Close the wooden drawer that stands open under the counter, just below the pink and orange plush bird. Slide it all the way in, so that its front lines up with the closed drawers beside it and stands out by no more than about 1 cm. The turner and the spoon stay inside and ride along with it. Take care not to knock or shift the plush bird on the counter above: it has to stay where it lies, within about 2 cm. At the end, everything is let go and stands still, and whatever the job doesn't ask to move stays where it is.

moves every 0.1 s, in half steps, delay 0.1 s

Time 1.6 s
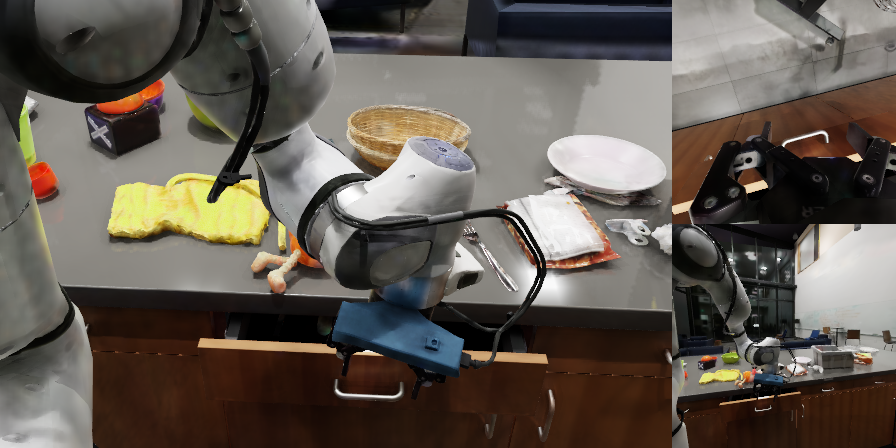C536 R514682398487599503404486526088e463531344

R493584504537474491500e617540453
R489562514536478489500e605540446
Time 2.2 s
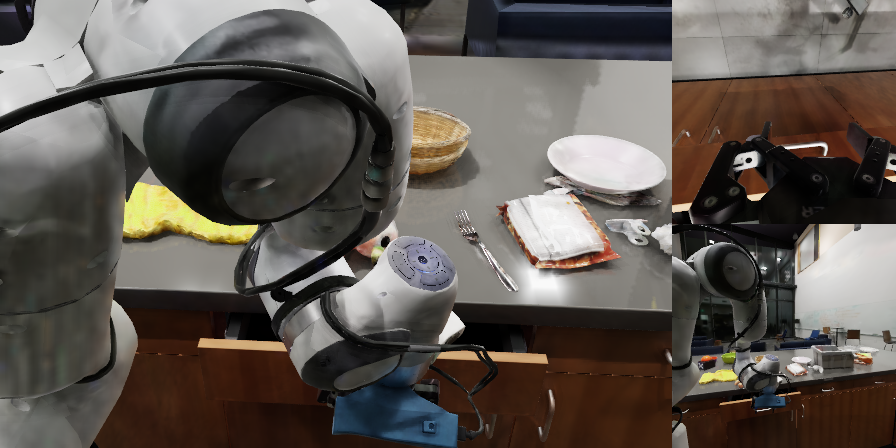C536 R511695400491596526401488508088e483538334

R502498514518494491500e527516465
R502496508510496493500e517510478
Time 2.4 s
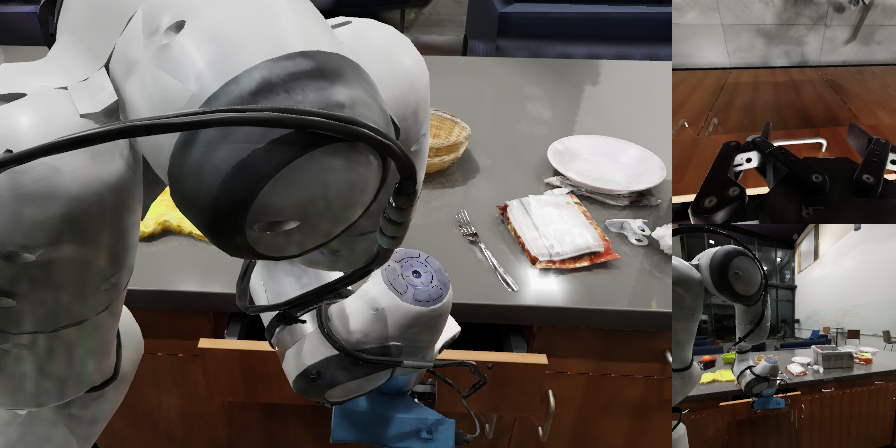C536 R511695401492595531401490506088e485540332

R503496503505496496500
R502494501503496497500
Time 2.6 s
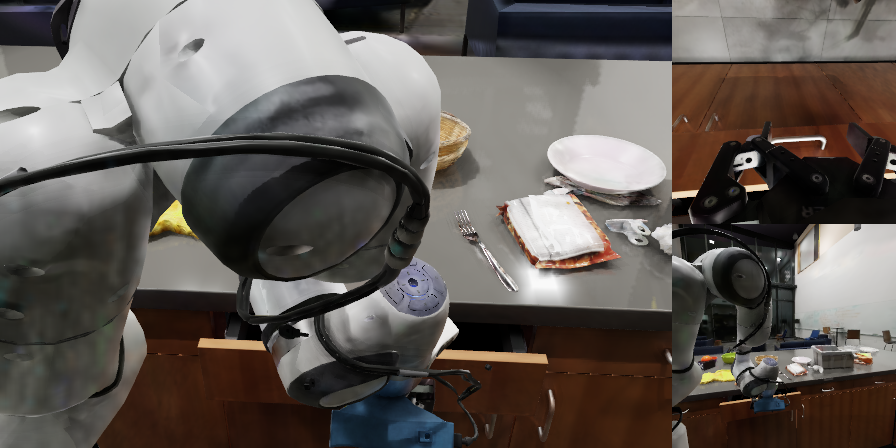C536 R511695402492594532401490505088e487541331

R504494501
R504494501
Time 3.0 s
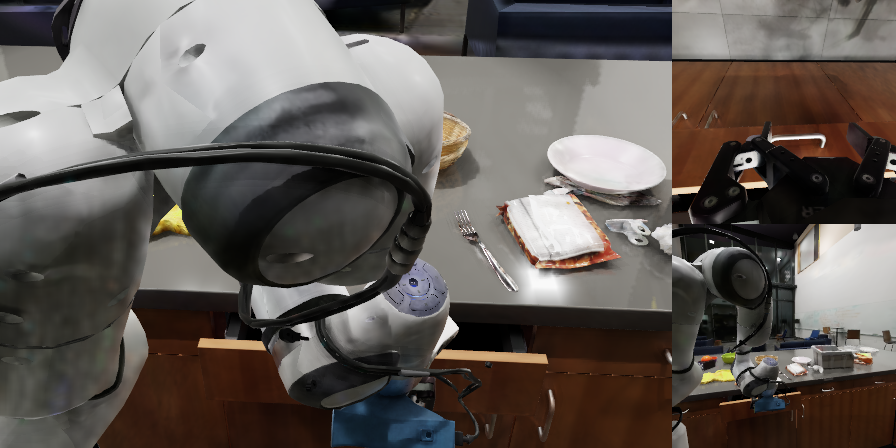C536 R511694402493594533401491504088e487541330

hold
hold
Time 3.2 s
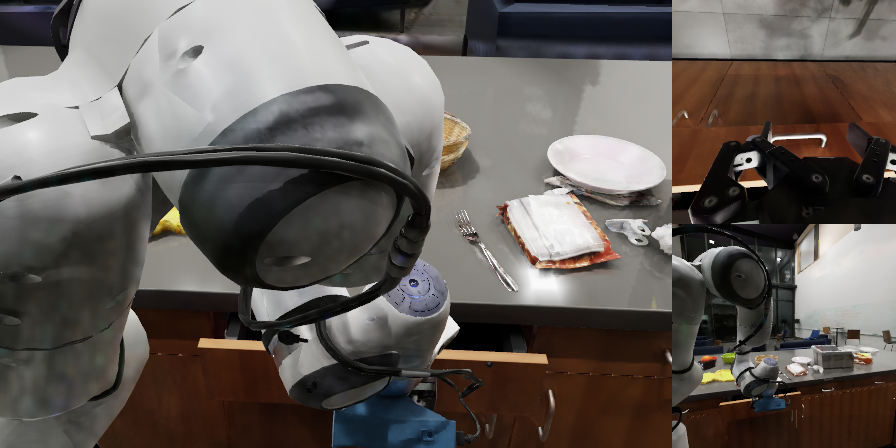C536 R512694402493594533400491504088e487541330

hold
hold
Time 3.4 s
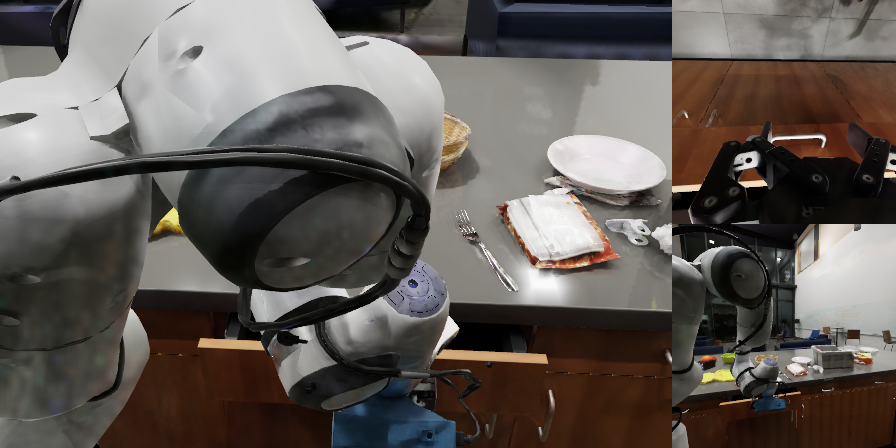C536 R511694402493594533400491504088e487541329

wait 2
R500516500502500499460
R499532502504500499460
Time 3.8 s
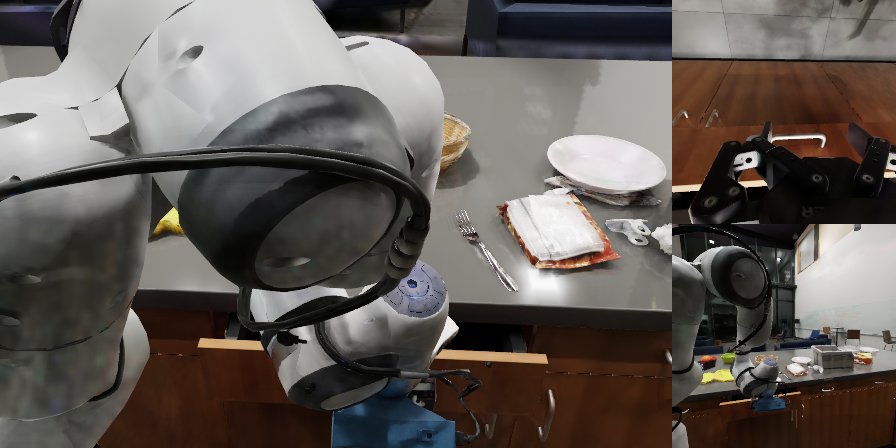C536 R511694402493594533400491504084e487541329

R498552507504500499460
R495566512504500501460
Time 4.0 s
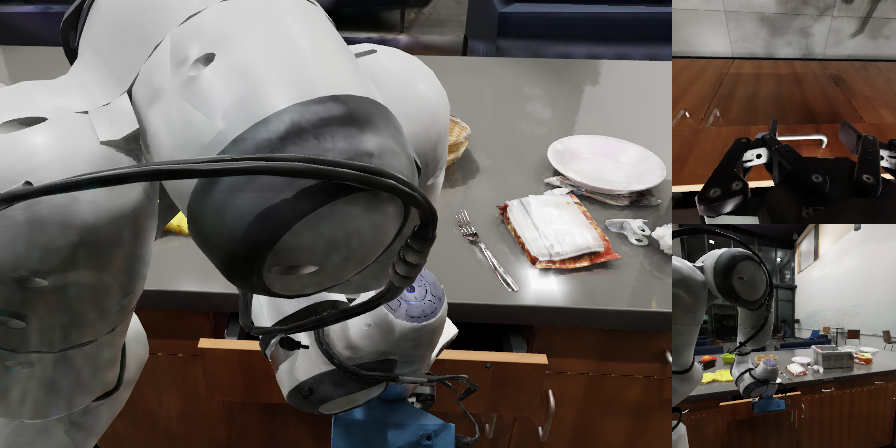C536 R512696402494594534400492504064e490543330

R495572526505500503460
R501570537505500503460
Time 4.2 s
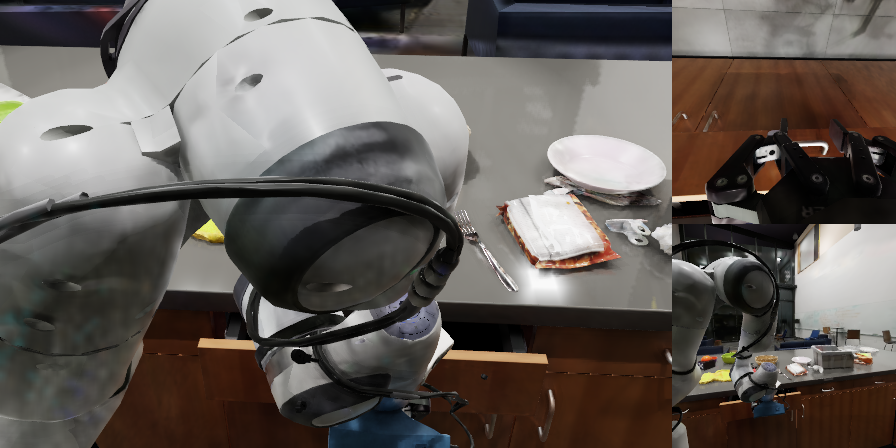C536 R510701402494593536400492504043e494547331

R508562550505500503460
R511554559504500501467
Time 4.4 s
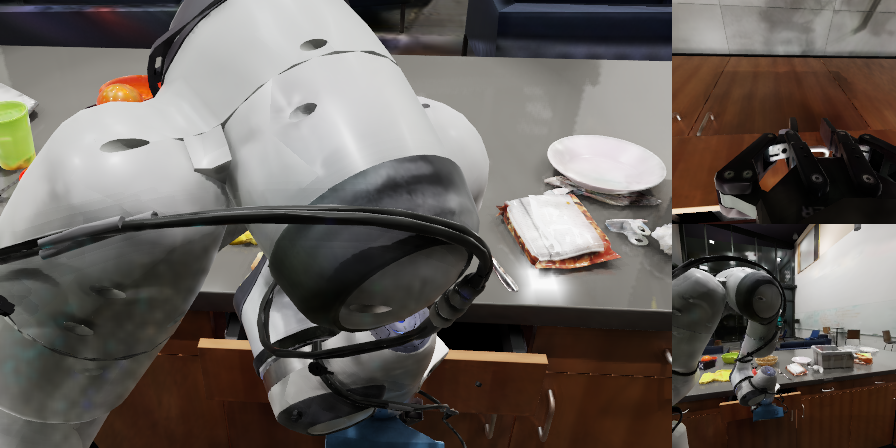C536 R510703404494593537400492504028e498550332

R515540566504500501477
R516530568504500501487
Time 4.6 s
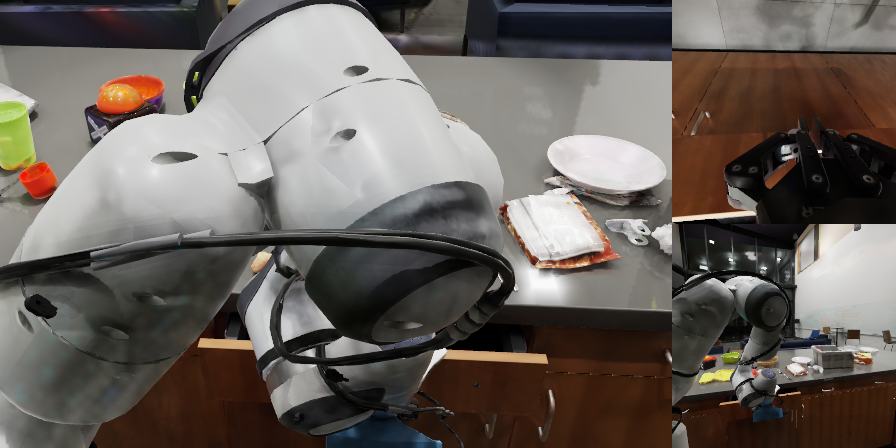C536 R510707410493592539400491503003e502555335

R516522570
R516518568502502499500
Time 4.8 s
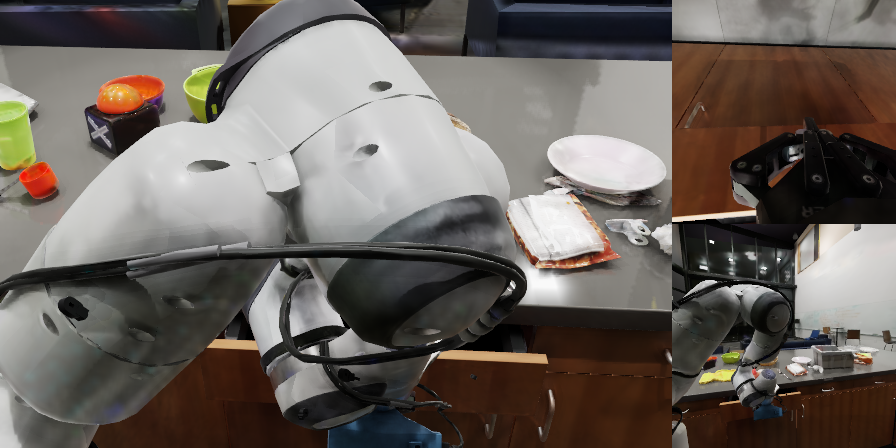C536 R510708415493591541400491502000e504557337

R516516568
R514512577502504501500
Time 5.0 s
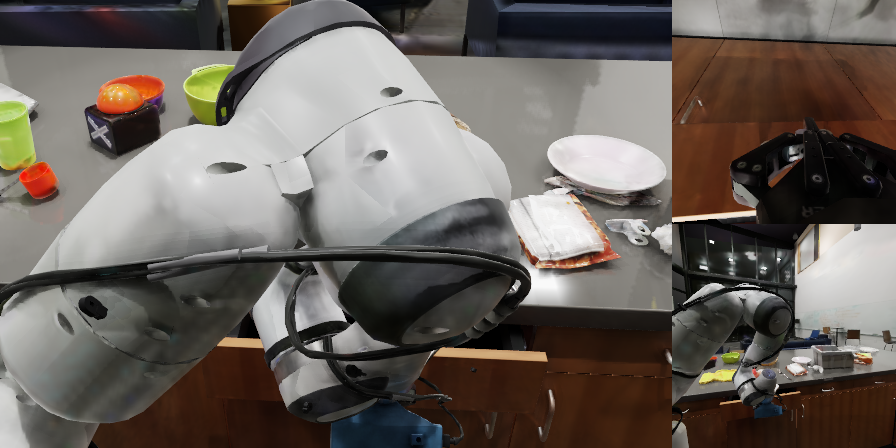C536 R511708418493591541400491501000e505558339

R516510583
R516510583
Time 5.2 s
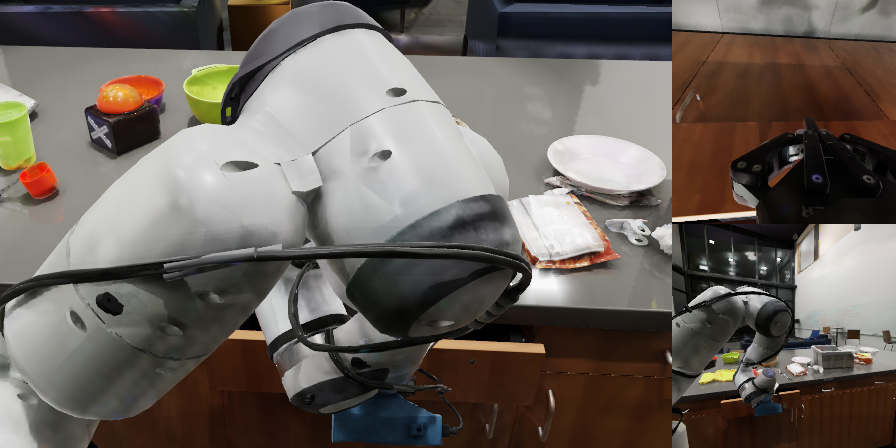C536 R511708423493590543400491501000e505560342

R514510563
R513510557
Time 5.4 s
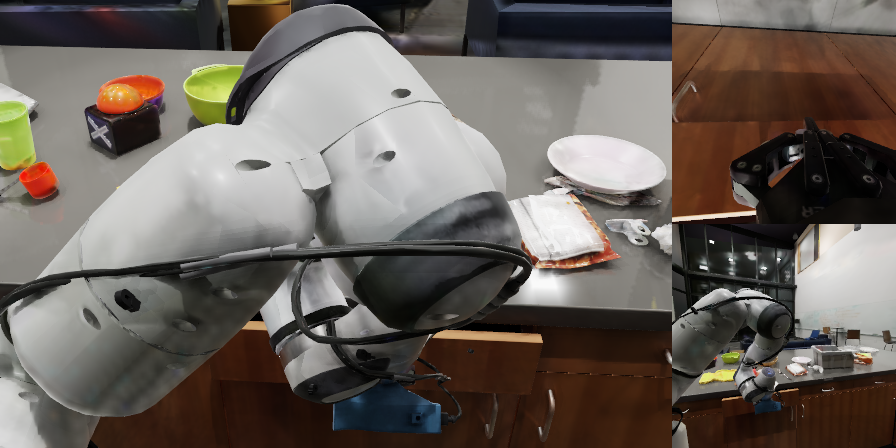C536 R512708428493590544400492501000e506561345

R512510549
R510512541497504503500
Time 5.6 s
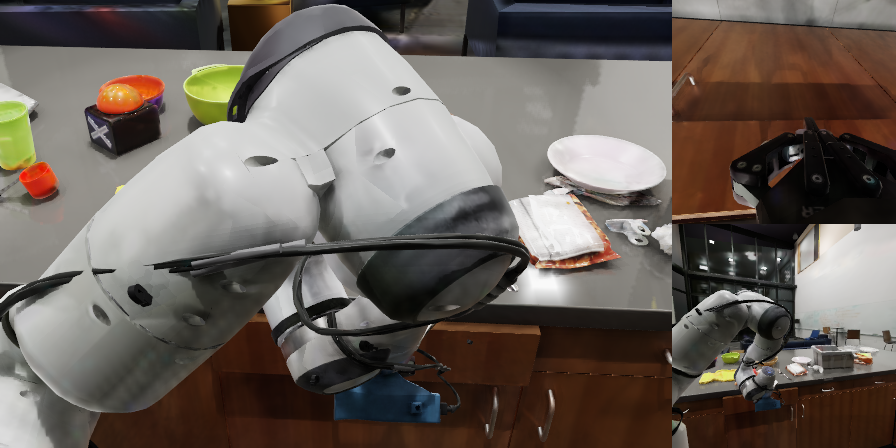C536 R512708432493589544400492501000e506561347

R509512537497504503500
R510512533495504504500
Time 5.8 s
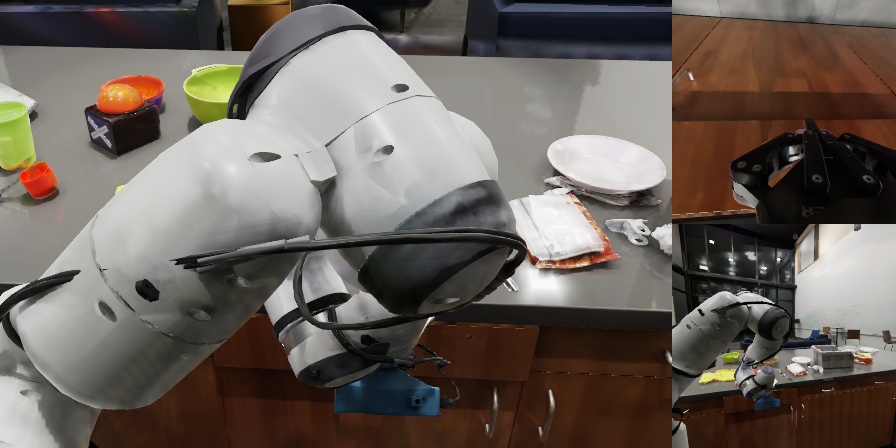C536 R512708434494589545400492501000e506562348

R509512531495504504500
R508510529495504504500
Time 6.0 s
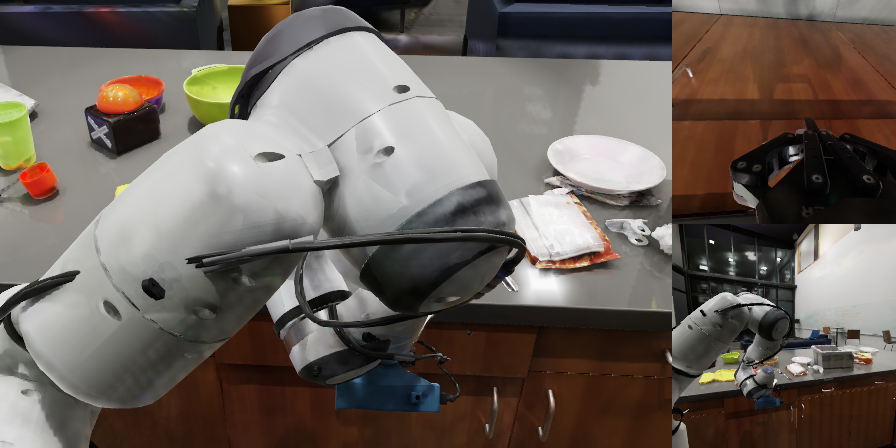C536 R513708435494589545400492501000e506563349

R507510529495504504500
R507510529495504504500
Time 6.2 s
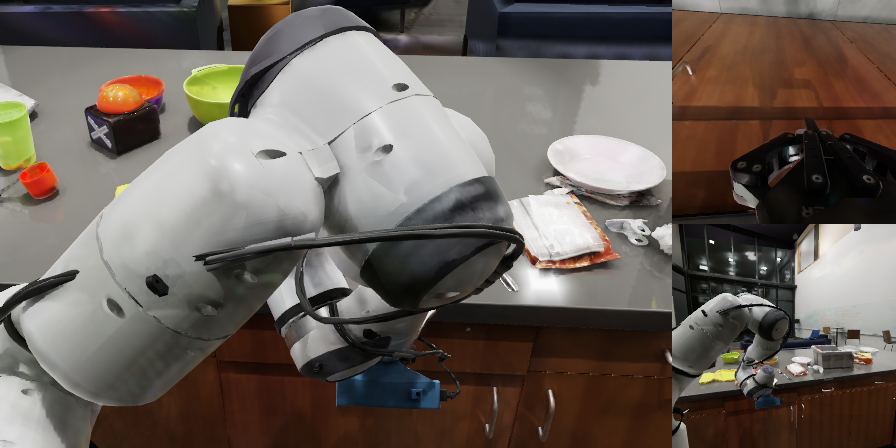C536 R513708437494589545400493501000e506563350

R505510526493504504500
R504510520493504504500
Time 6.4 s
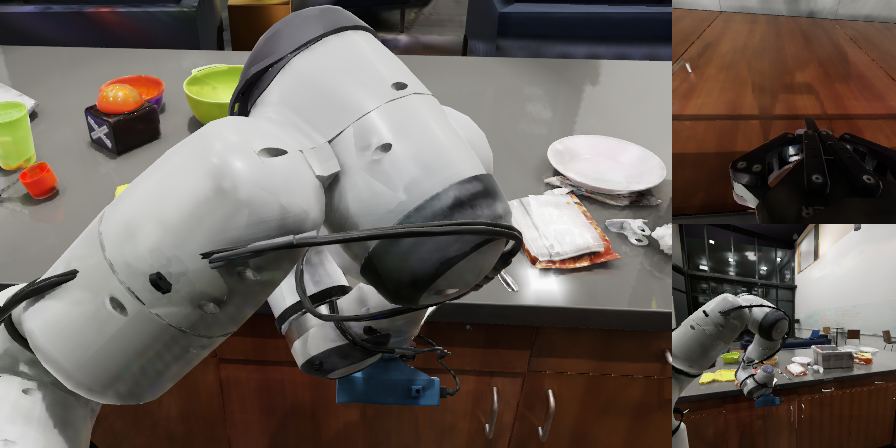C536 R513709438494589545400493501000e505563351

R505508515493504504500
R503508512495504504500
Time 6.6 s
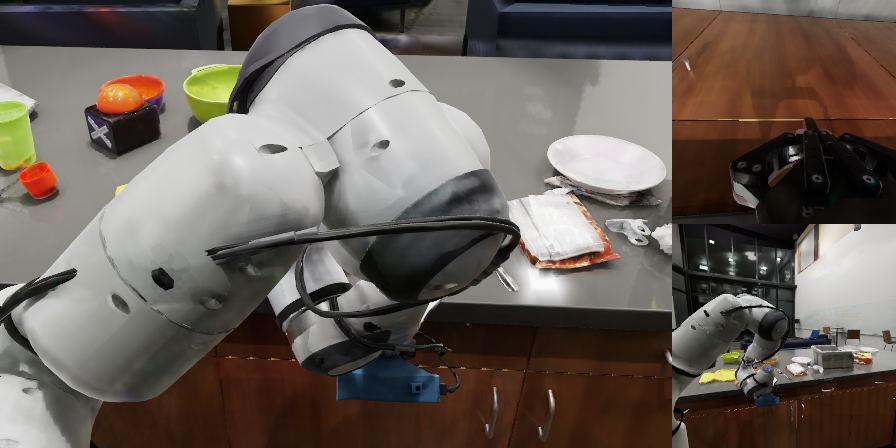C536 R513709439494589545400493501000e505563352

R503508510495504504500
R503506510495504504500
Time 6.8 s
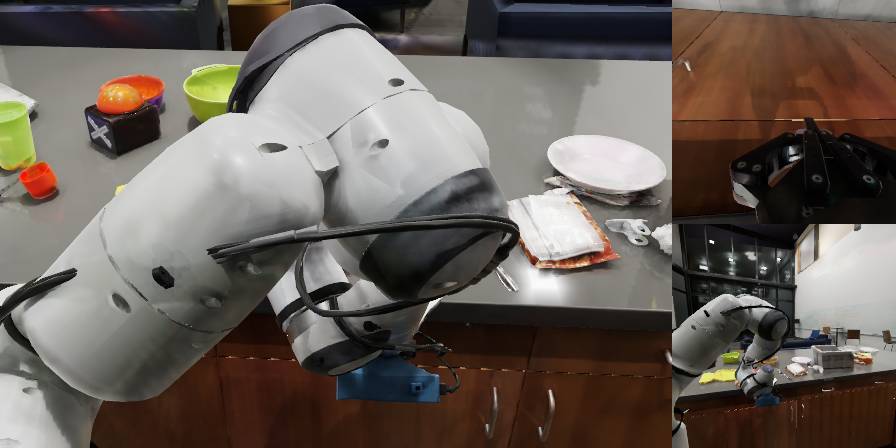C536 R513709439494589544400492502000e505563353

R503506510495502504500
R502502508
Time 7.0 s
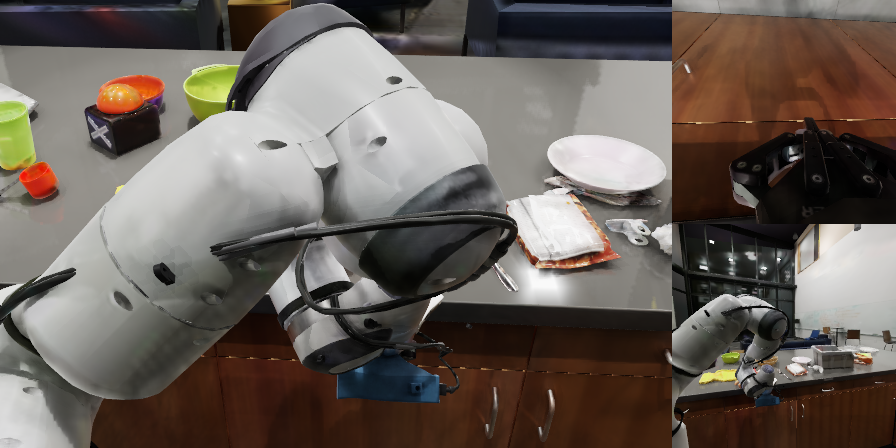C536 R513710439493590543400491503000e505563354

R502498506
R502494506
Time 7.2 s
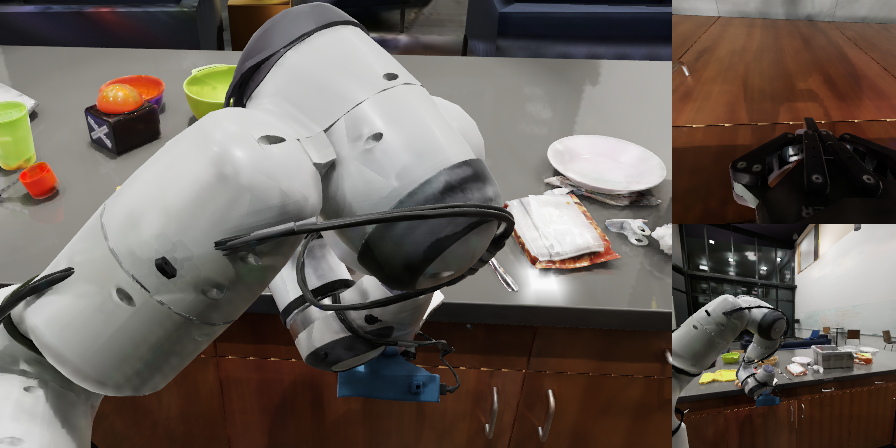C536 R513711439493590542400491503000e504563355

R501492504
R501492504
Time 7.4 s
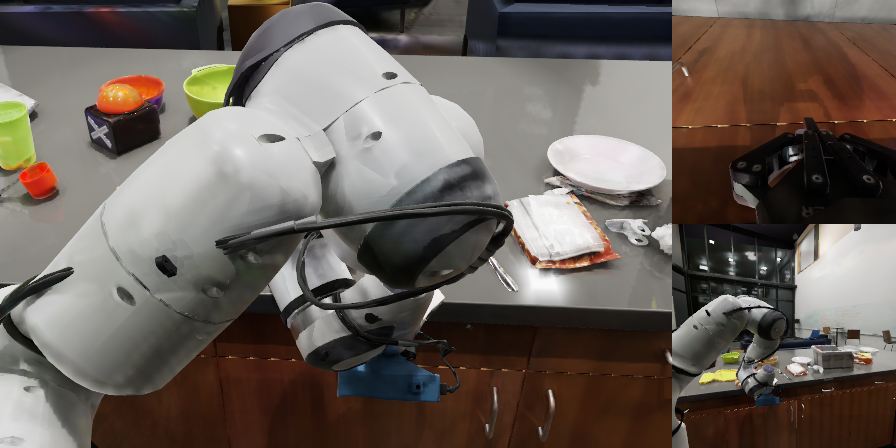C536 R513711439493590542401490503000e504563355

R501492504
R501492504
R501492504
R501492504
R501492504
R501494504
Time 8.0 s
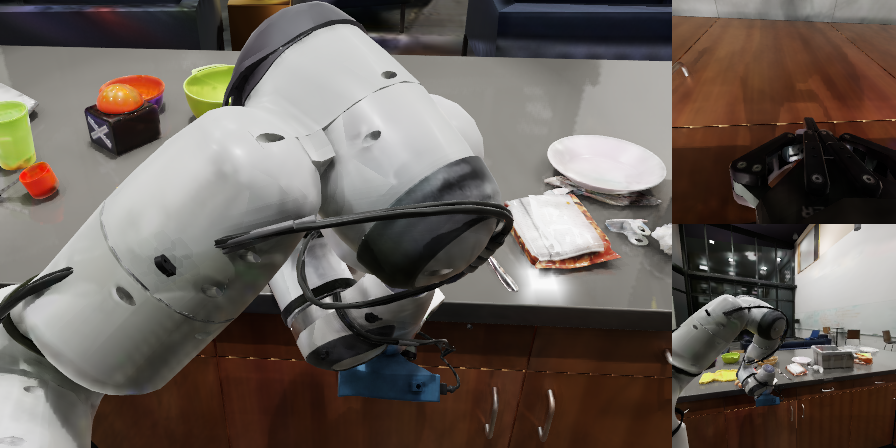C536 R513710439492590542401490503000e504563355

R500484485502500499540
R499476467502500499540
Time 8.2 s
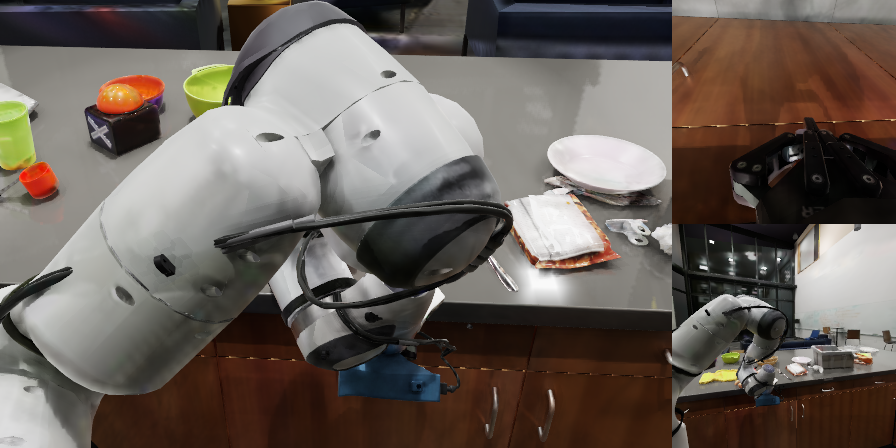C536 R514710439493590542401490503003e504563355

R496460445502500499540
R488448424502500499540
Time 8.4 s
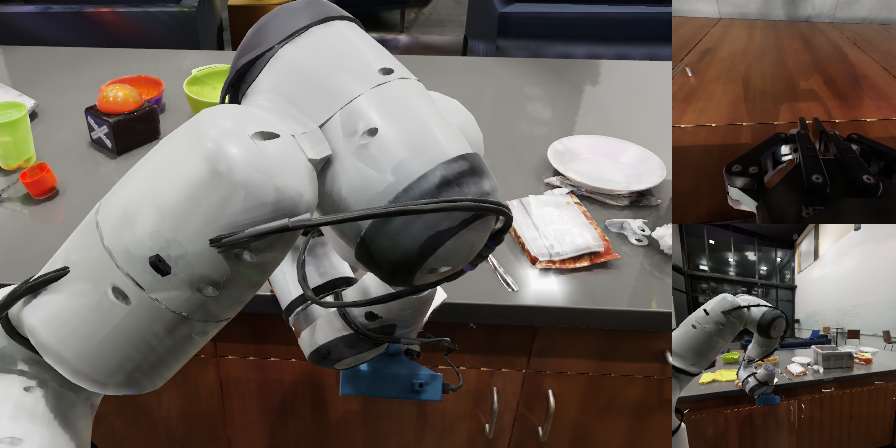C536 R515708438493590542400491504022e503561353

R482438409500498500540
R476434399498496501540
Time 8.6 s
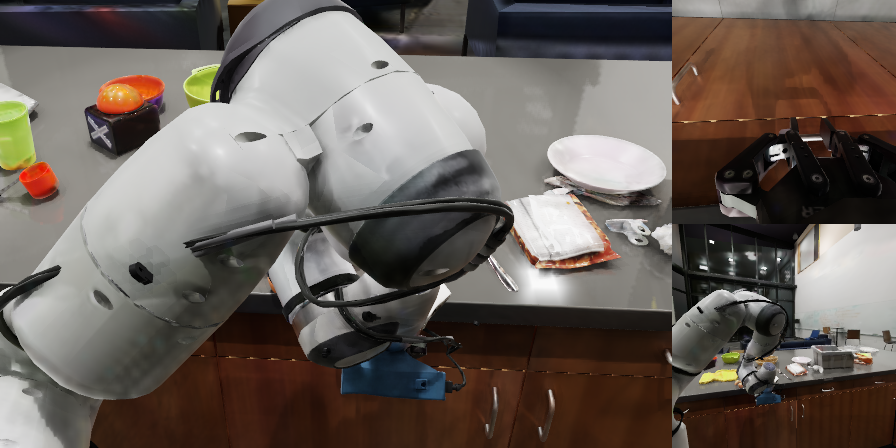C536 R515703436494590544400492505042e502557348

R474440397496496501540
R473448402496496501536
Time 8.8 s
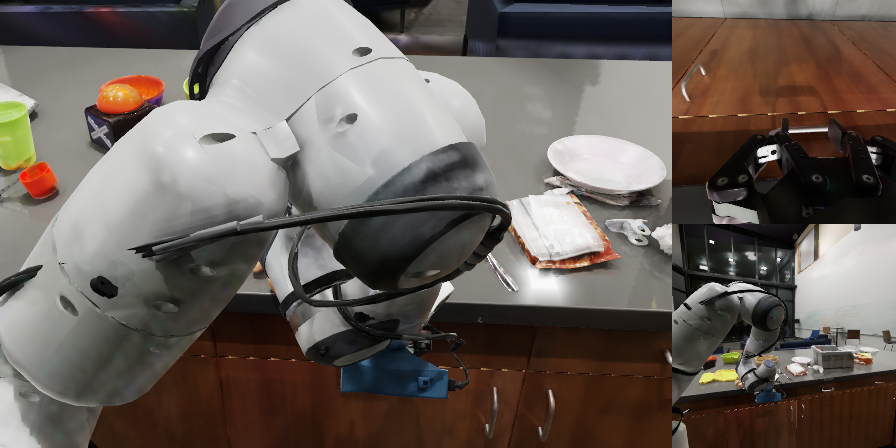C536 R515697431495589544400492505061e499553343

R475468422496496501527
R476488440496496501517
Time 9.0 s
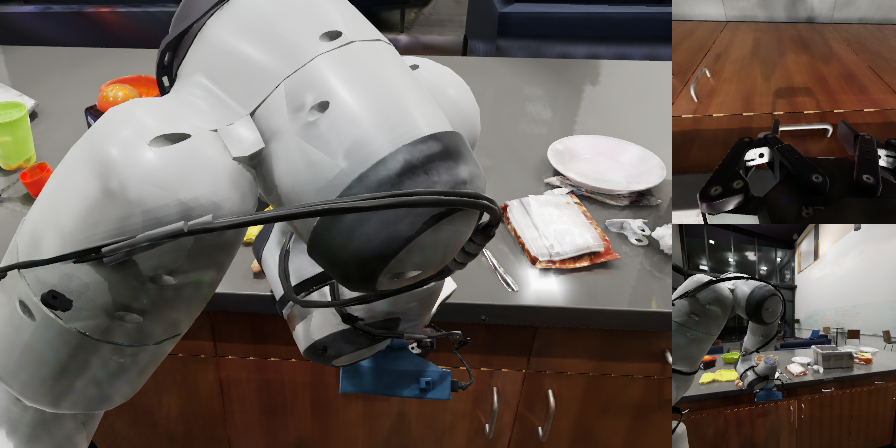C536 R515693427495590544400492505080e496549338

R479502456497496503508
R480506468
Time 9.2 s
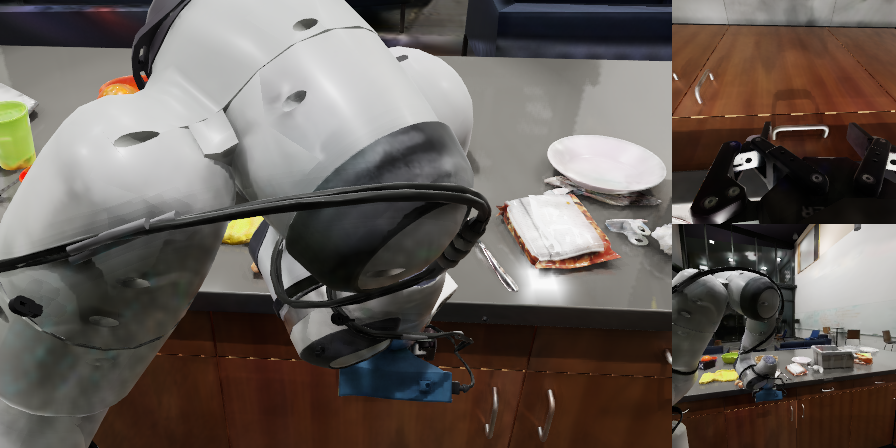C536 R514693425495590543400492505088e495548337

R483508472
R485508471
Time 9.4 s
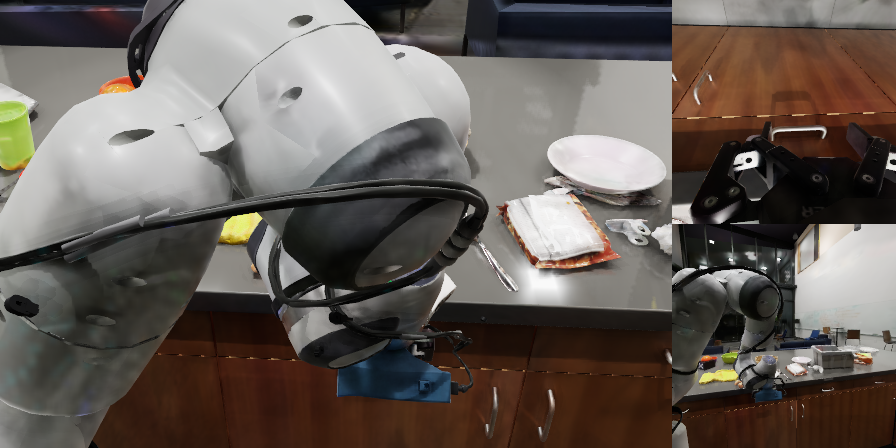C536 R514693425494590543400492504088e495547337

R488506474
R493504483
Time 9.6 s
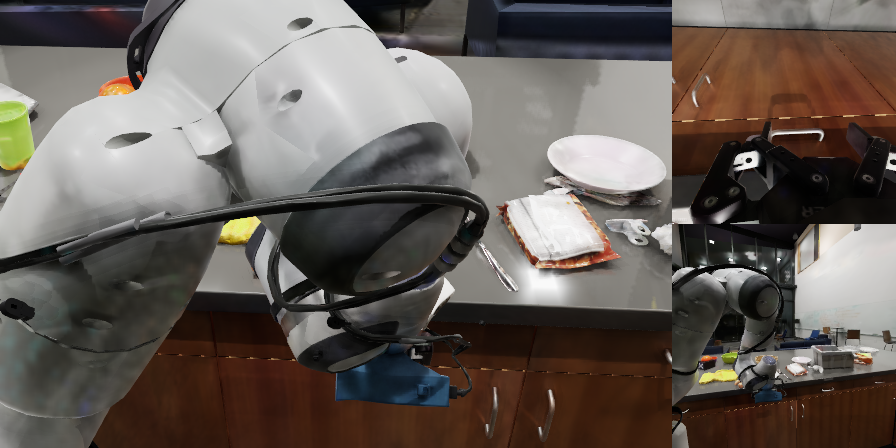C536 R513693422493590543400491504088e495547335

R496502493
hold
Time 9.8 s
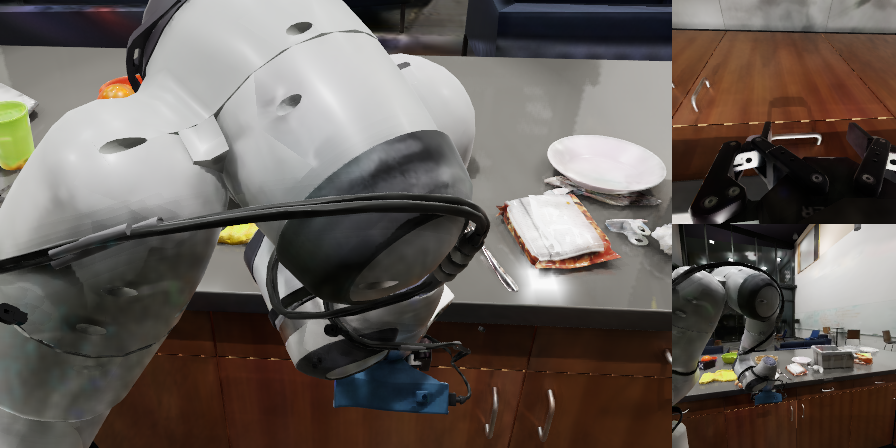C536 R512693421493590542401490504088e495547334

R499500504
R502500506
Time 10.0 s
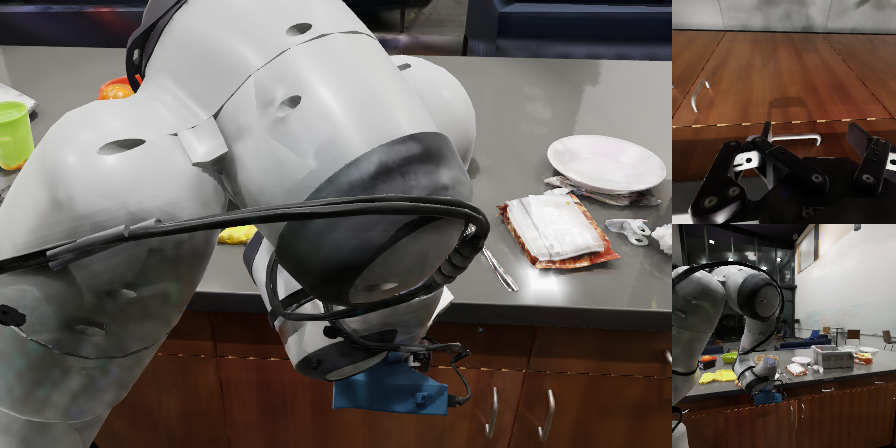C536 R512693421493590543401490504088e495547334

R501500504
hold
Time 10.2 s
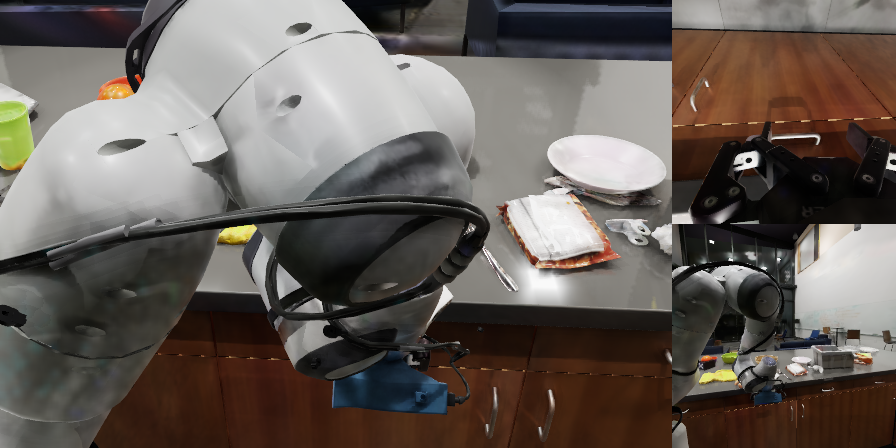C536 R512693421493590543401490504088e495547334

hold
hold
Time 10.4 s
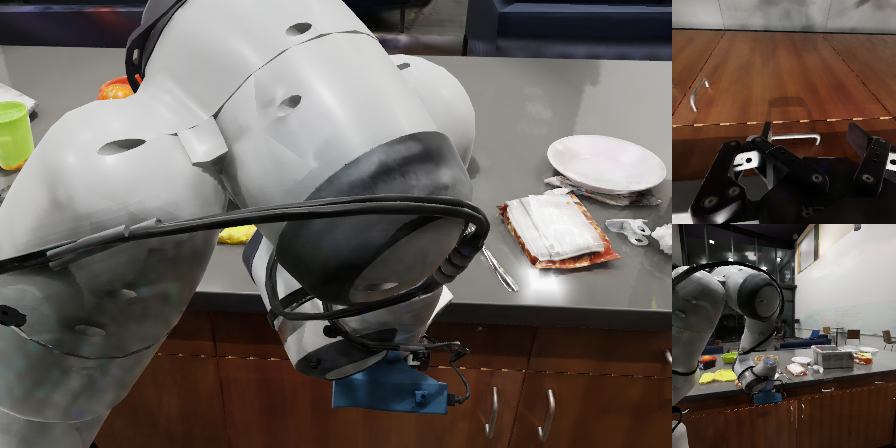C536 R512693421493590543401490504088e495547334

hold
hold
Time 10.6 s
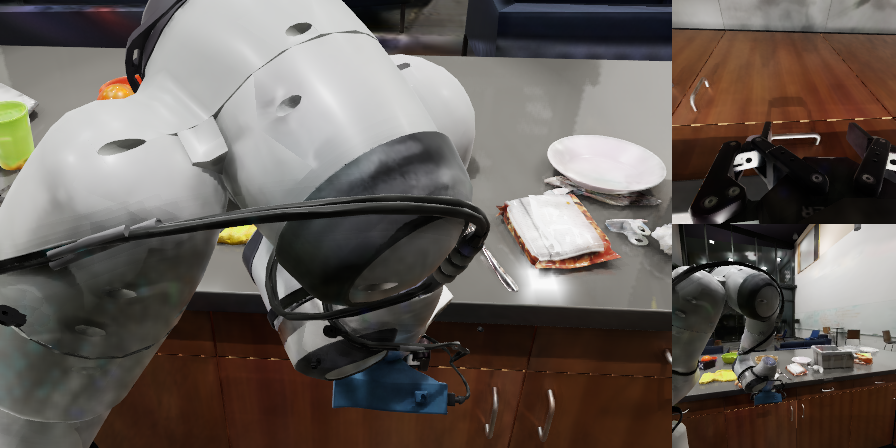C536 R512693421493590543401491503088e495547334

hold
hold
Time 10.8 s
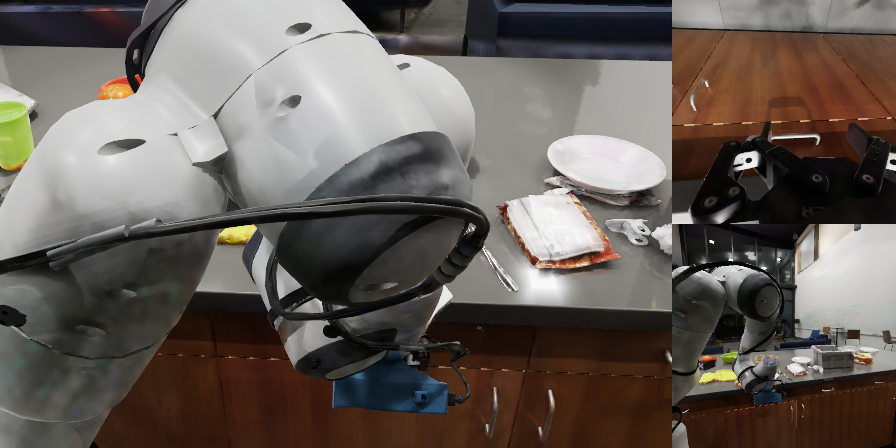C536 R512693421493590543400491503088e495547334

hold
hold
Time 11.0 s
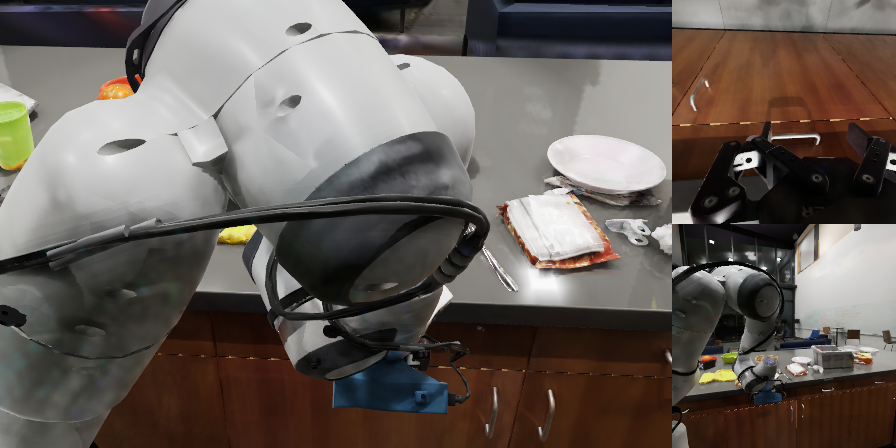C536 R512693421493590543400491503088e495547334

hold
hold
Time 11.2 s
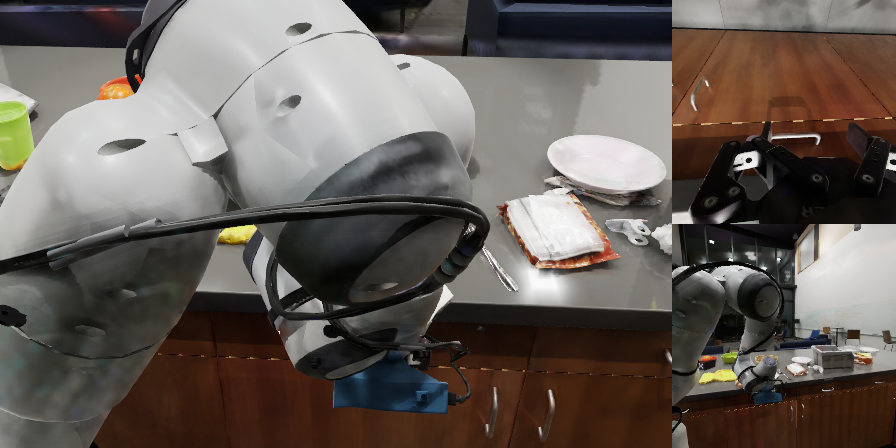C536 R512693421493590543400491503088e495547334

done
